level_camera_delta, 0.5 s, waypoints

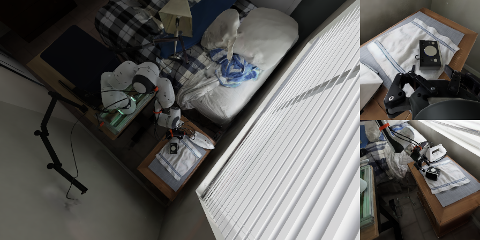R -57 1285 108, -6 72 -69, -100 -6 3, 85. Camera 1624, 0 97 24, 100 0 0

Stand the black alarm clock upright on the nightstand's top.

R499416530499499503499
